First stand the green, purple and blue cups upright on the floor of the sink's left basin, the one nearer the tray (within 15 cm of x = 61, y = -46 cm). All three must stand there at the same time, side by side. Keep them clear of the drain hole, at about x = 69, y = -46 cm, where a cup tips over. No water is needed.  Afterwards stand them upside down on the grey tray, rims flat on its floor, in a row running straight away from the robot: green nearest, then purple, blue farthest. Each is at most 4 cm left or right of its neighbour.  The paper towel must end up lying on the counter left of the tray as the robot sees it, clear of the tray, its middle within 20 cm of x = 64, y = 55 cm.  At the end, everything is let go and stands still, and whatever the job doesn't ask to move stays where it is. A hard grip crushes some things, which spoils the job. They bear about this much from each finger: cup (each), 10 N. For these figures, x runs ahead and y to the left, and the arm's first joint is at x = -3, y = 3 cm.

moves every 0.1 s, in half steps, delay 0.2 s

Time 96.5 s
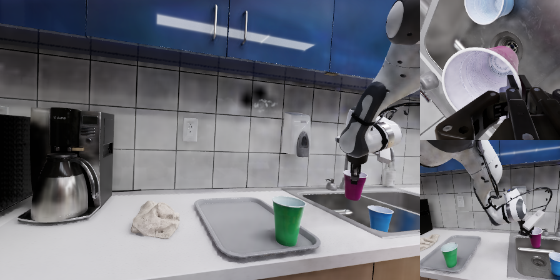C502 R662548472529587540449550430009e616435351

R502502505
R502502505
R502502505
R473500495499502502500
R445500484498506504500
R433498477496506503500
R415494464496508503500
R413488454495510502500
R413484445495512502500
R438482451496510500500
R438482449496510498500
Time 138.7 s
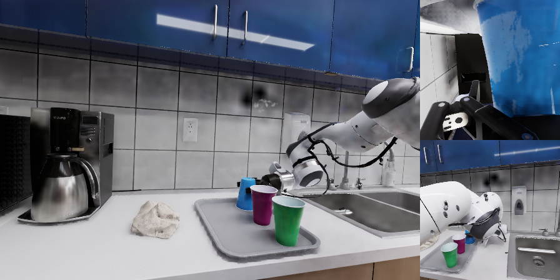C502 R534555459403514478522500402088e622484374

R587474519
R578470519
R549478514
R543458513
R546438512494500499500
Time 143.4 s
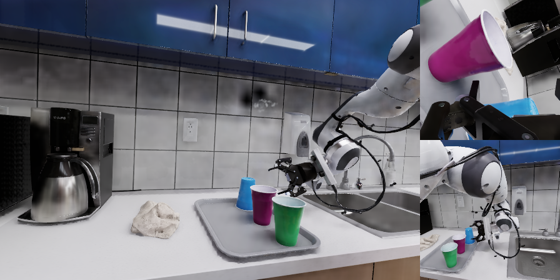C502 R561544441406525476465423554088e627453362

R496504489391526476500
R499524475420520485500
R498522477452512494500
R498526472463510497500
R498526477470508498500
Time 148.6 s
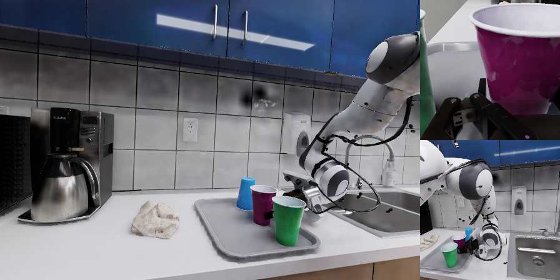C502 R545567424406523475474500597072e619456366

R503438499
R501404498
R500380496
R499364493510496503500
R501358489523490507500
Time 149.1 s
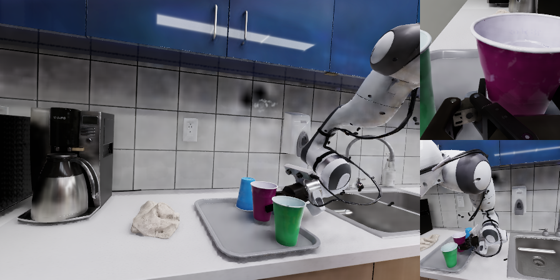C502 R546555426406524477475497597072e618449361

R500358487535488511500
R503362486543486513500
R503404486574478522500
R503442486605470531500
R502476487627464537500
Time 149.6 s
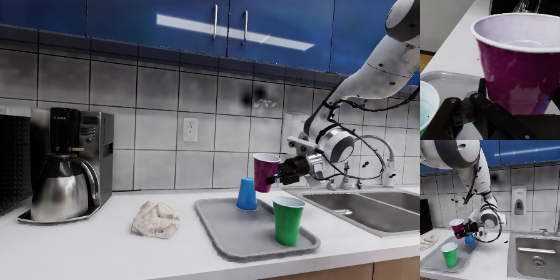C502 R545532426406526477468465588072e618437352

R501494489632462540500
R503500495600470533500
R502502501604470530500
R500502504616466532500
R499504506634462536500
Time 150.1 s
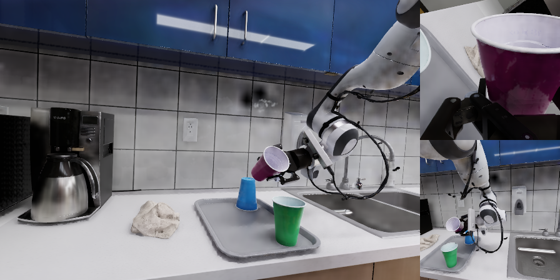C502 R546529424406524477468414540072e619434349

R500508504642460538500
R503510504642460538500
R504510504605468526500
R506510505609468528500
R504508506619466531500
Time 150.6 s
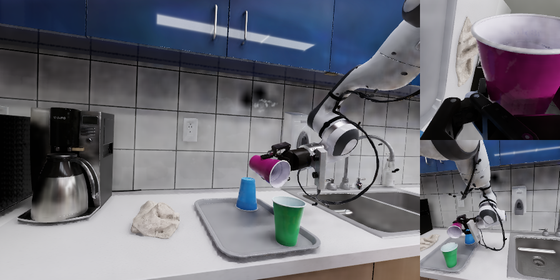C502 R545528424405523477488410457072e622434349

R504508506637462535500
R504508506647460538500
R504508506651458538500
R505508507609468528500
R505506507565478517500
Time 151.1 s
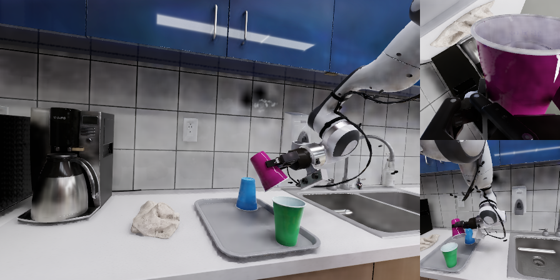C502 R545528423406524477518478404072e625436348

R504506509531488509500
R503506508515492505500
R503506508510494503500
R503506508507494504500
R504504511504496502500
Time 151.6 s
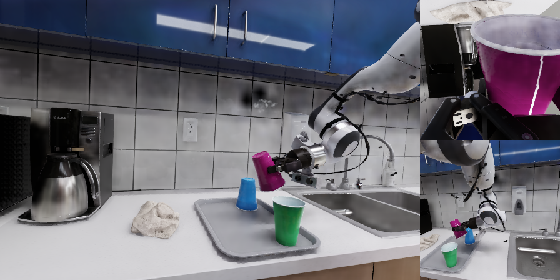C502 R545529422406524477524498403072e627437349

R503502513
R502500510
R501498507
hold
R501496498
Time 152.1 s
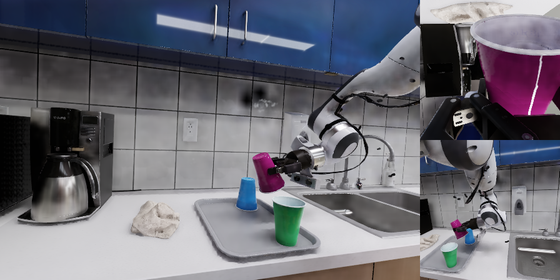C502 R546530424406523476525500403072e628438350

R500496496
R500496496
R500496496
R500496496
R500496496
R500496496
R502498496
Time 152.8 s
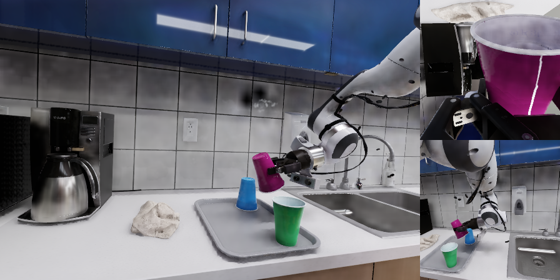C502 R545530424406523476525500403072e629439350

R502498496
hold
R489526499499500502500
R479554503500500504500
R476556503
R467580508500500509500
R461594514502500510500
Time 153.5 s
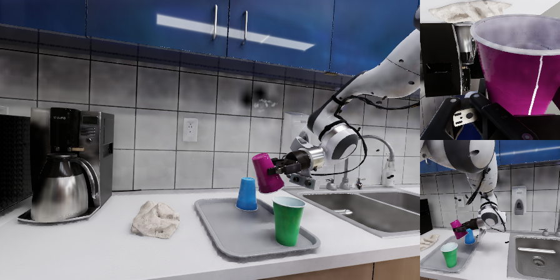C502 R544532423406521475526498403072e629441352

R463592520503502508500
R460600522503502508500
R459606524503502508500
R467588521504502506500
R488576523504502504500
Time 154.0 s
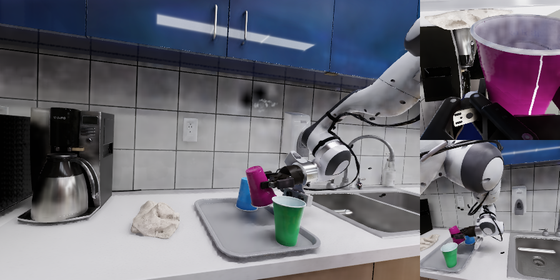C502 R538545423405515474526498404072e631452359

R507562526
R524550528
R532540525
R521528517504500500515
R511520510504500502515
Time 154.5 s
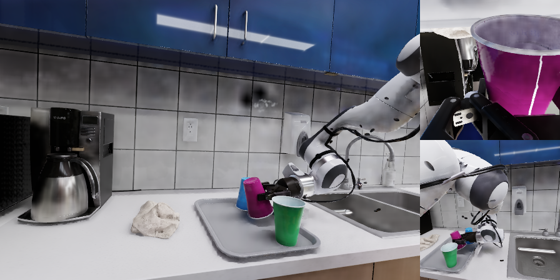C502 R540553426404515475525498403072e632459362

R503516504503498504512
R499516502
R498516499
R497516501
R497516501
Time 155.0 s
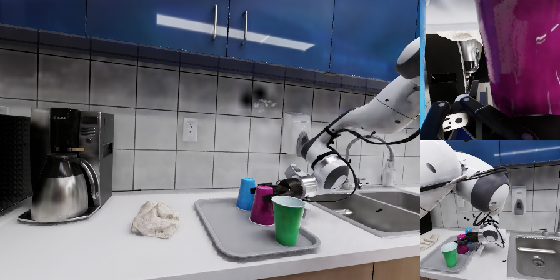C502 R541553427404515475525499403088e633460363

R497512501
R497508501
hold
hold
R528494507
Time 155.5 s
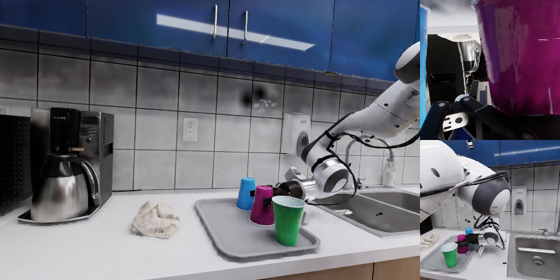C502 R541556427404513475526500403088e633462364

R556490513
R580480520
R588470522
R582464519
R557470511
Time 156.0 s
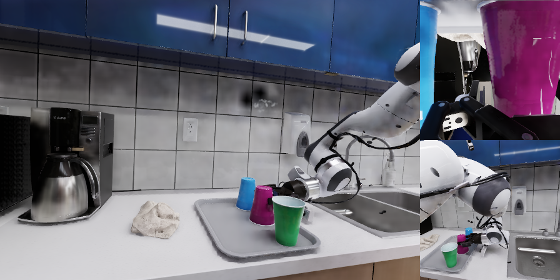C502 R551554430404514474527502404088e635463363

R554450509
R554428509
R542434506496502496500
R530450502496502496500
R516472495496502496500
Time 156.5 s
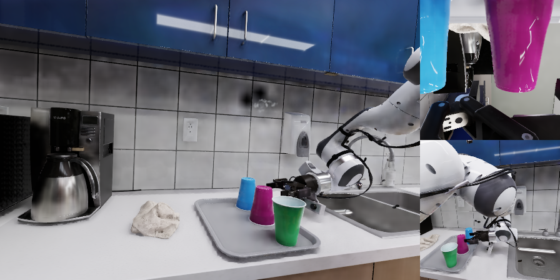C502 R560547433404512474526502404088e638462361

R505486491
R501492489
R501492489
R501492489
R502492492
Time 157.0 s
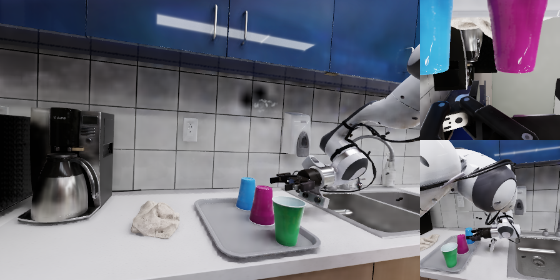C502 R562544433404514474526501403088e638459360

R503492495
R501496498
hold
R498504504
R498506504
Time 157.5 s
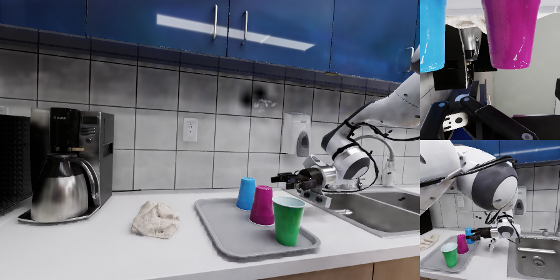C502 R562542432404513474526499403088e639458359

R497506505
R498504504
R498504504
hold
hold
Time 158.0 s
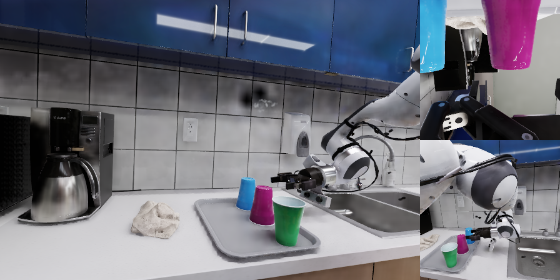C502 R562543432404514475525499403088e639457358

hold
R507500477493502496500
R514498454485504490500
R523494427477504484500
R532488409474506480500
R529486420478506482500
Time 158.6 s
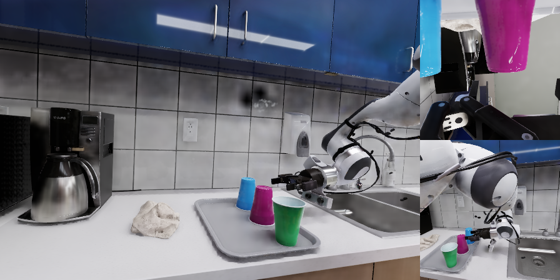C502 R563544427404515475524492403088e639453356

R532486415477506479500
R532488411475508478500
R526490426478508482500
R518490451446516477500
R510490476414524470500
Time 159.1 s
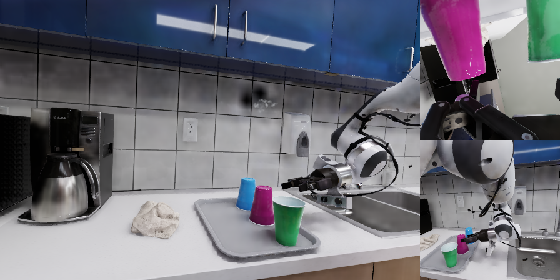C502 R568542412406522474520474406088e638443349

R503492495387532466500
R498492504374536466500
R495490506370536466500
R495488506367536466500
R495484506367536466500
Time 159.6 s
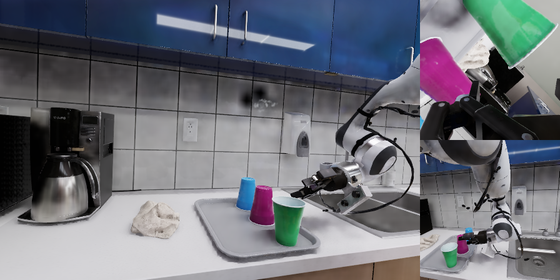C502 R569544410407525474493416446088e634438347

R496480507366538468500
R496478507366538468500
R497478505366538468500
R497478505365538470500
R496478504363538469500
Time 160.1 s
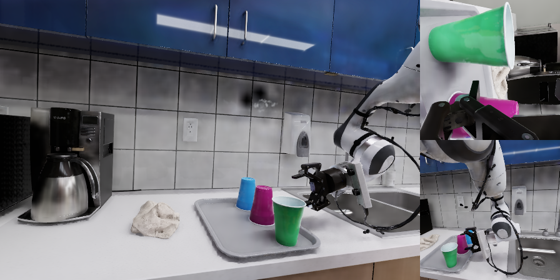C502 R569545411407526474467411530088e630437348

R496478504363538469500
R495478506363538469500
R501500489393530477500
R505520476422522485500
R505520476454514494500
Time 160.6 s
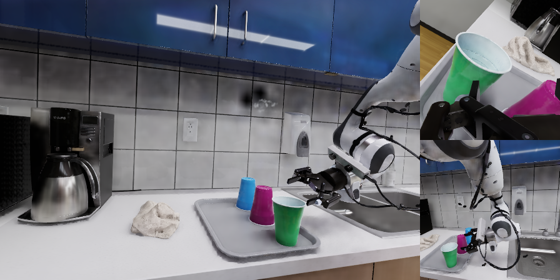C502 R569546409407526474466468588088e627437349

R507528472465512498500
R505532476471510499500
R505534478474510498500
R502532483479508498500
R502530487481508497500
